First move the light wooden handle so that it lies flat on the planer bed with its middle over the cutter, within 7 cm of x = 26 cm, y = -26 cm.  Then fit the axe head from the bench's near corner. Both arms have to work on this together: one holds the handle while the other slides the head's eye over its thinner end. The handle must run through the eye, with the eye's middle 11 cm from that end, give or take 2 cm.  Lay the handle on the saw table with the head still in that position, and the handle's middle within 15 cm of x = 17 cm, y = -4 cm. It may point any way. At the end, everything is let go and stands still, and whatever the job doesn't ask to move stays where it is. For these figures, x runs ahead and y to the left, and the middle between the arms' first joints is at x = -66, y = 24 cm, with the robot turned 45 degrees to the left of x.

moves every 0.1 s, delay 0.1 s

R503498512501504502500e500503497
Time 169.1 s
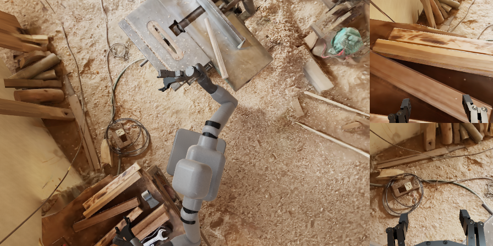C586 R459832331420559491488499599072e570835300 L405835120434556550559498580073e515839094

R513494544503516506500e499512487
R534492585505531511500e497523474
R566497612505543513500e494530463
R603513619503551512500e491533455
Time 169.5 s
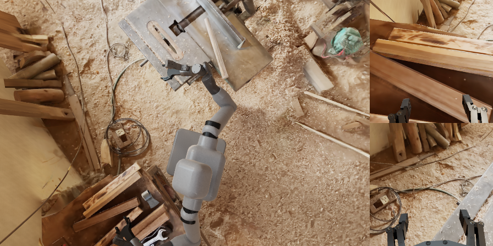C586 R472830362417548527527493596072e569841291 L405835120434556550559498580073e515839094

R636533605500555510500e487532449
R589527554499533506500e491519468
R594538533497531503500e489516469
R621551527496539501500e485516463
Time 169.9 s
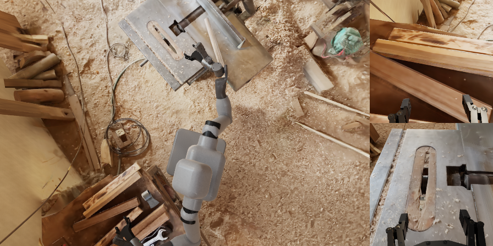C586 R514841392442541570576497565072e565851276 L405835120434556550559498580073e515839094

R627564512492539500500e485515462
R577542498495523500500e490508476
R530517497498509500500e495503490
R506504499
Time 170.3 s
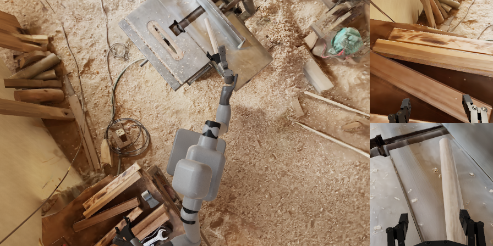C586 R549859396472547584595500532072e562855266 L405835120434556550559498580073e515839094

hold
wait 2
R505504498497500499500
R509507497494500498500
R511507497494500498500
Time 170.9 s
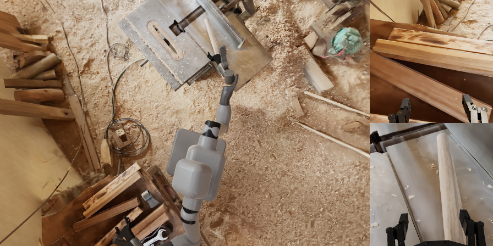C586 R550860395472551581595501532072e563854266 L405835120434556550559498580073e515839094

R510506497495500498500
R510507497495501498500
R509506498495501498500
R506504499496500498500
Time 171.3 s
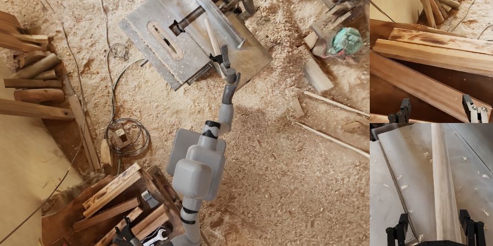C586 R554863394474557578595501532072e567852268 L405835120434556550559498580073e515839094

R506504499497500498500
R506504498497500499500
R505505498496500499500
R505504499497500499500
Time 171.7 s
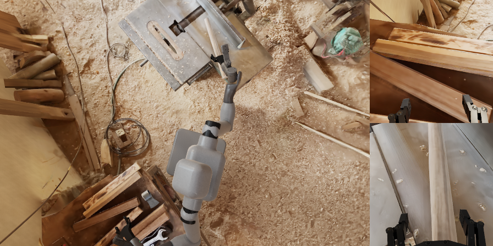C586 R556865394475561575595500531072e569851269 L405835120434556550559498580073e515839094

R504503499498500499500
R504503498497500499500
R504503498
R504503499498500499500
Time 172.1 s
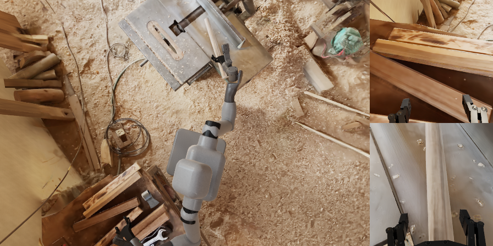C586 R558866393476564573595500531072e571850270 L405835120434556550559498580073e515839094

R504503499497500499500
R503503499
R503503499498500499500
R503504499
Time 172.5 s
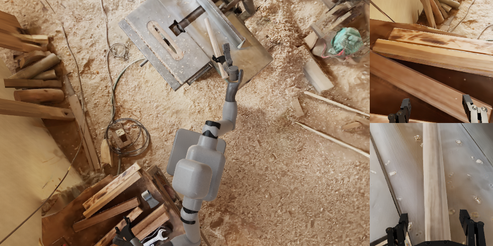C586 R559867393476566571595501531072e572849271 L405835120434556550559498580073e515839094

R503503499497500499500
R503503498497500499500
R503503499
R503503499498500499500
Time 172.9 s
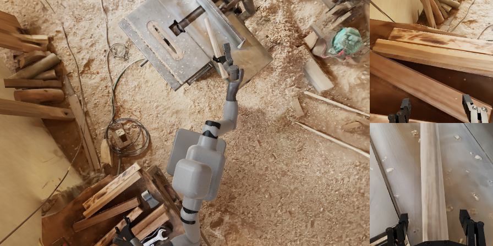C586 R560868392477569569595501531072e573848271 L405835120434556550559498580073e515839094

R501502500
hold
hold
hold
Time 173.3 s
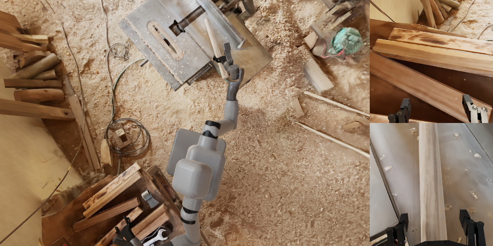C586 R560868392478570568595500531072e574848272 L405835120434556550559498580073e515839094

hold
R500502500
R500504499
R500505499
R500505500
R500505500
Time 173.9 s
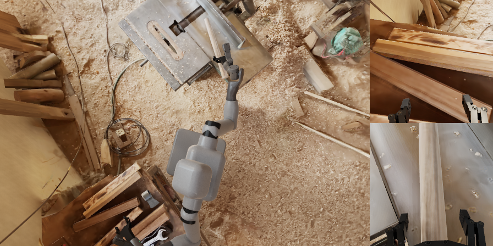C586 R560869392478570568595500531072e574848271 L405835120434556550559498580073e515839094

R500505500
R500505499
R499505499
R499506500
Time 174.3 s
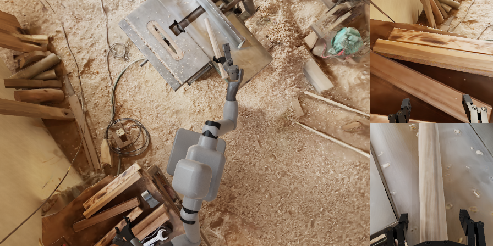C586 R560871392478570568595500531072e573848271 L405835120434556550559498580073e515839094

R499506500
R500505499
R500505499
R500505500
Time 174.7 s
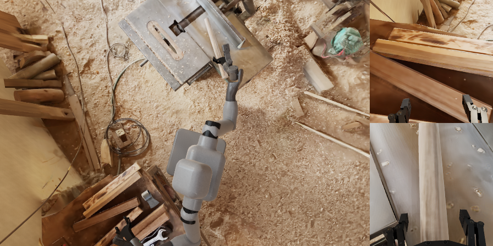C586 R560873392478570568595500531072e573849270 L405835120434556550559498580073e515839094

R500506500
R500505500
R499505499
R499504499
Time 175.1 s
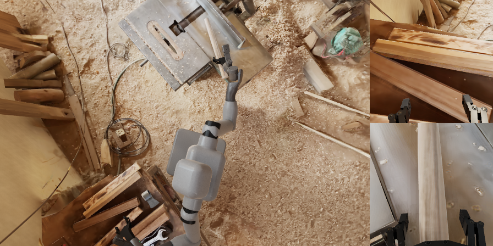C586 R560874392478570568595500531072e572849270 L405835120434556550559498580073e515839094

R499505500
R500505500
R500504500
R500503500
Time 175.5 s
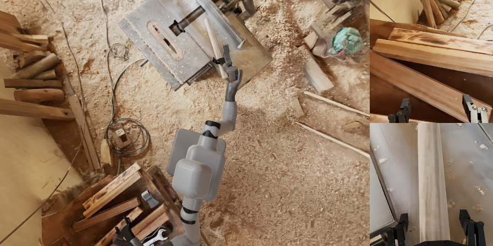C586 R560876392478570568595500531072e572849270 L405835120434556550559498580073e515839094

R500504500
R499503499
R499504499
R499504500
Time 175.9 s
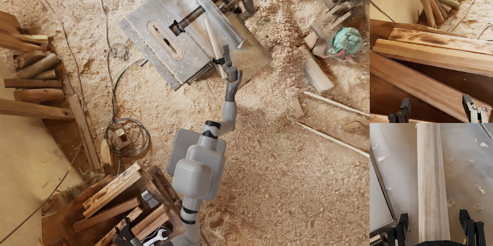C586 R560877392478570568595500531072e572850270 L405835120434556550559498580073e515839094

R500503500
R500505499
R500500500
hold
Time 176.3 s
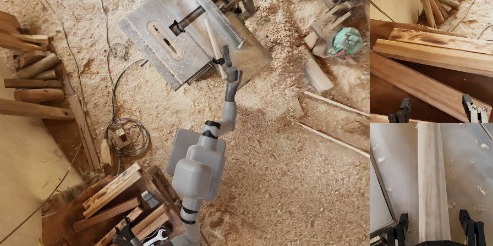C586 R560877392478569568595500531072e571850269 L405835120434556550559498580073e515839094

hold
hold
hold
R500501500501500500460
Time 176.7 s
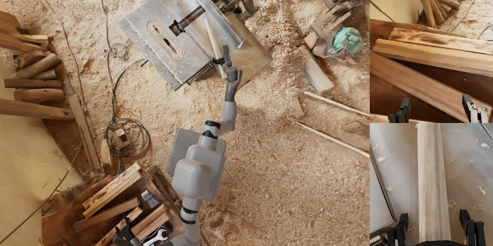C586 R560877392478570568595500531072e571850270 L405835120434556550559498580073e515839094

R500501500501500500460
R500500500500500500460
R500500500500500500460
R500501500500500500461
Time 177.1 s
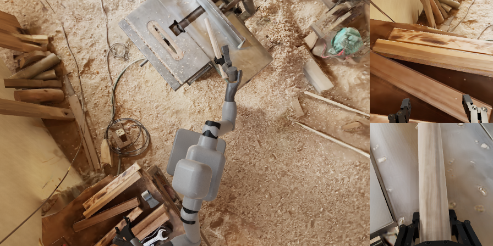C586 R560877392478569569595500531039e571850269 L405835120434556550559498580073e515839094

R500501500500500500462
R500501500500500500462
R497497504 L504502502500501499485
R495493507 L508505504499502498485
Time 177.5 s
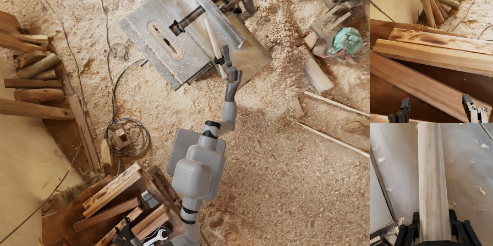C586 R560877393478569568595500531039e571850270 L406835121435557550560497580068e516838094

R492490510 L510506505499503497490
R491487512501498500490 L510506505499503497500e512485489
R490485513 L510506505498502497500e514482487
R491485512 L510508503497502497500
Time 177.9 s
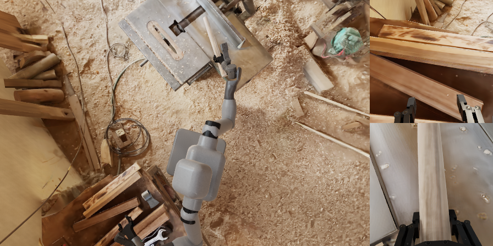C586 R558874396477570567595500532039e571849274 L410837123439560552562496578058e519835092

R491486512 L510507505498503497500
R490489514502498500490 L510506506499503497500
R489492515502497500490 L510505506499503497500e511484491
R488493515501497500490 L510506505499502497500e512480489
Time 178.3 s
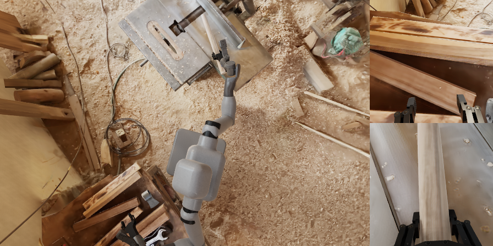C586 R555873400476570567594500533039e570847279 L413839126443562554565494575058e522831089

R488493514501497500490 L510508502497502497500
R488493515502497500490 L510507504498503497500
R488494515502497500490 L510506506498503498500
R488493515501497500490 L510506505498503498500e508486494
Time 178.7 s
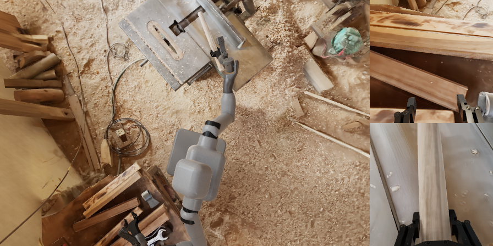C586 R551873405474570566593500536039e570846283 L417842127447566554567494574058e525826087

R492493510 L506503504e507484493
R492493511502497500490 L506505502498501498500
R490494513502497500490 L509506504499502497500
R488493515502497500490 L510506505499503497500
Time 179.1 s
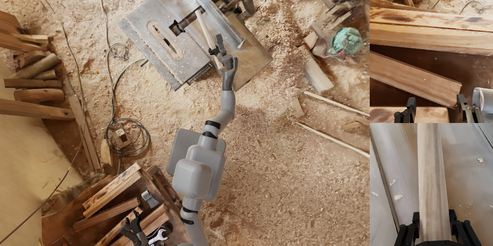C586 R548873408473571565592500539039e569844287 L420844129451568555569492572058e527822085

R487493515502497501490 L510506505499503497500e505486495
R488493515501497501490 L510505505499503497500e505485494
R487493514501497500490 L510507504498502497500
R487493515502496500490 L509506505498502498500
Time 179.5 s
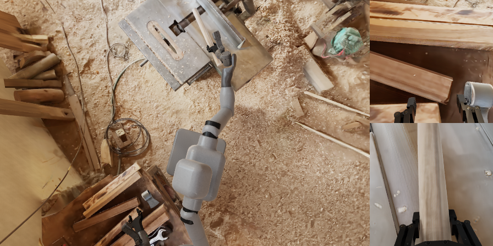C586 R544873413470571564591500542039e568842292 L424846131456570555572491569058e529818084

R491493511502497501490 L506504504
R492493510 L507504503499502498500e503488496
R490493513501498500490 L509505504499502497500e503485495
R487492515502496500490 L510507504498503497500
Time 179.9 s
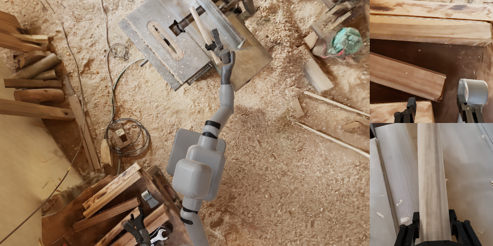C586 R542873416469571563590500544039e567840296 L427848133459572556573489568058e530815083

R487492515502496500490 L510507505499503497500
R488494514501497501490 L510506505499503497500
R487493515501497501490 L510506506499503497500
R487493515502497501490 L510506506499503497500
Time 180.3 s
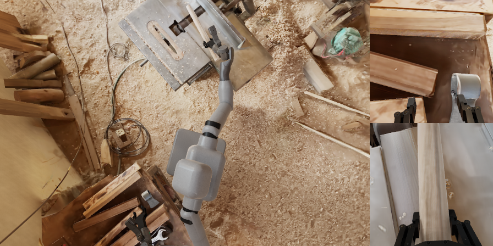C586 R538873421466571562588500548039e565837301 L430850135464575556575487565058e530812082

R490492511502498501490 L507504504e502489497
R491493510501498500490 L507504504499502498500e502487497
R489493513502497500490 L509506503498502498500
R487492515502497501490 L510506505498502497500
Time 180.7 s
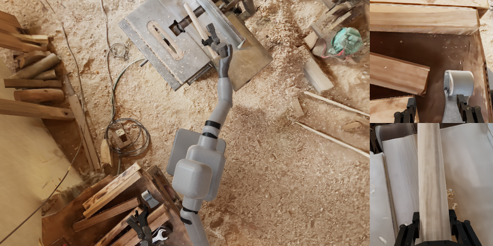C586 R535873425465570562587500550039e563834305 L434852137468576556576486563058e531809081

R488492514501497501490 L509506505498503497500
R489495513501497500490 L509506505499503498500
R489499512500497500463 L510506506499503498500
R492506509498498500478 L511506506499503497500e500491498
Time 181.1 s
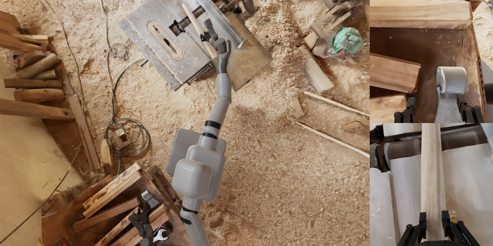C586 R530869431462568563585498553002e561830310 L437854138472578556578485561058e531808081

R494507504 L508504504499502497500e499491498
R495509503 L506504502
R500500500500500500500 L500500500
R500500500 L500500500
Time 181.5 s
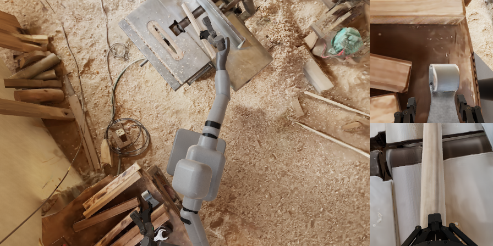C586 R528869434460568562584499555000e559827313 L439855140475579556579483559058e531806080

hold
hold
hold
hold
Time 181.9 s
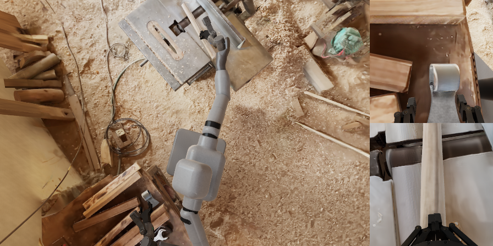C586 R528869434461568562584499554000e559828312 L439855140475579556579483559058e531806080

R501498497500500500540 L503502502
R502495495500500500540 L505503503500501499500
R503494494500500500540 L506504503499502498500
R503494496500500500540 L505503503
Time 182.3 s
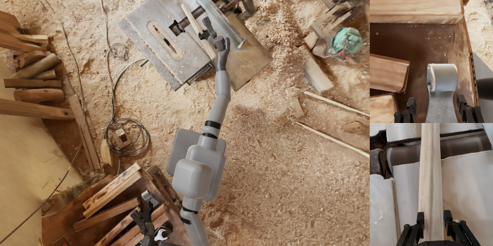C586 R529868432461569561584499554041e560828312 L440856140477580556579482559058e531806080

R503494496500501500531 L505503503499502498500
R503496496500501500518 L505503502
R503497496501501500505 L505503502
R502497496 L504503502500501499500
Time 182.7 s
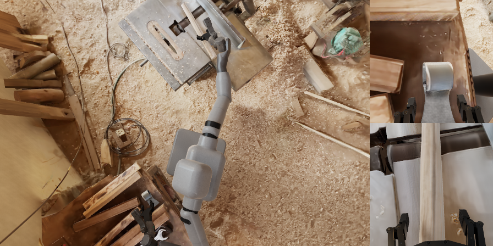C586 R530867430462569562585499553071e561830310 L442857142479581555580482557058e530805080

R502498496 L503503502
R502497497500501500500 L503502501499501499500
R502497498 L503502501
R501496498 L502502501
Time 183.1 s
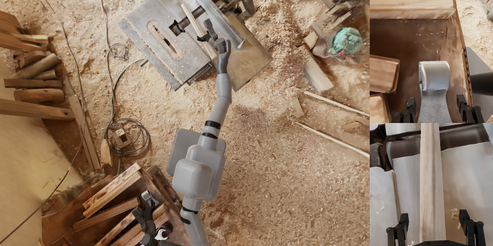C586 R530868429462569562585500552071e562831308 L443858142480581555580481557058e531805080

R502497498 L503502501500501499500
R502498497500501500500 L503502501
R502498497 L503502502
R502497497 L503502502499501499500
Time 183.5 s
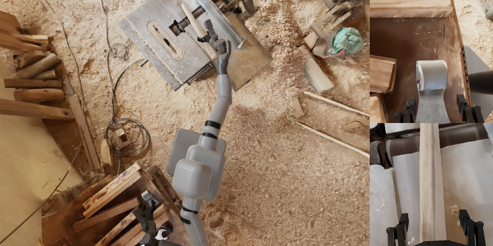C586 R531868427463570562586500552071e562832307 L444858143482581555580480556058e531804080

R503497497 L503502501
R502497497500501500500 L503502501
R502497497 L503502501500501499500
R501497499 L502502501
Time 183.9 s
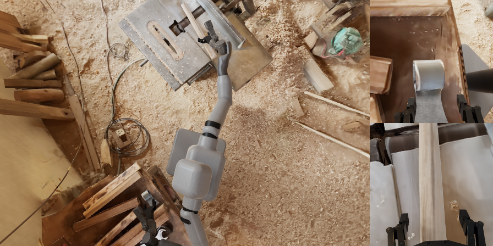C586 R532868426464570562586500551071e563833306 L445859143483582555581480555058e530804080

R501497500
R500497501
R500497501
R500497501
R500497501
R500497501
R500498500
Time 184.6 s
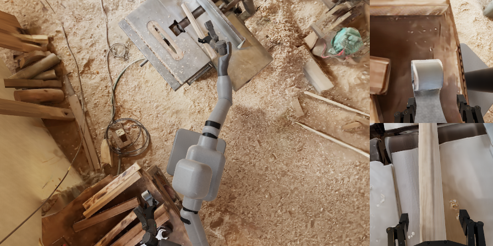C586 R532868426464570562586500551071e563833306 L446859144484582555581479555058e530804080

hold
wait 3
R500502500
R499503500
R499505500
